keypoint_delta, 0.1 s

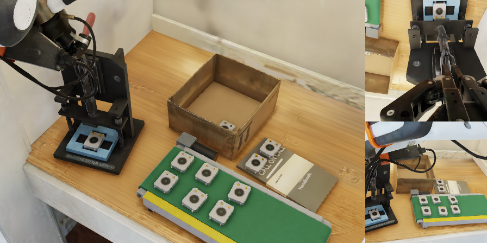R -220 586 702, 14 94 31, -94 3 33, 8. Camera 899, 0 74 67, 100 0 0

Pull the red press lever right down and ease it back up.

R517440556495504494486503495
